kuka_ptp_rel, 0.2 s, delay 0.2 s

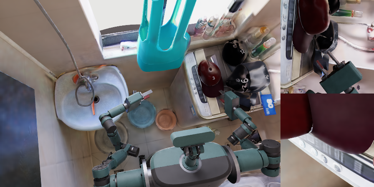R joints 148 -85 49 144 -4 -125 -60, 348 -340 953, 71 7 -70, -69 -13 -71, 55. L joints -131 -111 109 -138 -37 96 -65, 411 105 1051, 35 -91 -23, 11 -20 97, 60. Camera 158 193 2127, 24 -4 -97, -17 -99 0

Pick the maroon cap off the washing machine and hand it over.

R: PTP_REL {A1 0.01, A2 -0.01, A3 0.06, A4 -0.06, A5 0.07, A6 0.06, A7 0.01}
R: GRIP(55.4)
L: GRIP(59.4)
